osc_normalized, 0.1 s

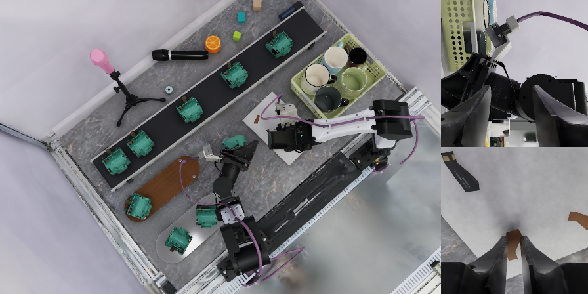R 211 -66 32, 32 -16 -93, -36 -93 3, 13. L 269 65 174, 50 -87 -1, 1 -1 100, 38. Camera 138 300 1402, 15 -12 -98, -62 -78 0

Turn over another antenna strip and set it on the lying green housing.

[-0.002, 0.001, 0.004, 0.000, 0.000, 0.000, 0.74, 0.000, 0.000, 0.000, 0.000, 0.000, 0.000, 0.10]
